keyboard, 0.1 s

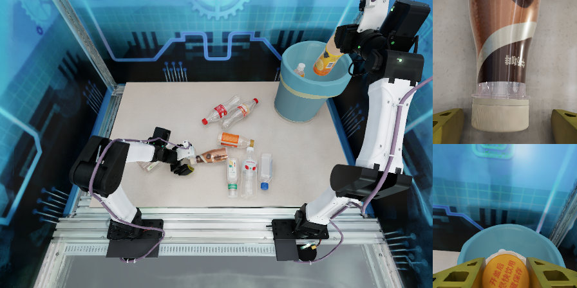R 373 356 581, 0 26 96, 99 -10 3, 29. L -119 839 395, 68 73 12, 19 -2 -98, 66. Camera 852, 0 86 50, 100 1 0

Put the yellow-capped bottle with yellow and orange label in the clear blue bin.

R> d6 f17 w18 k2 e1 x29 L> x1
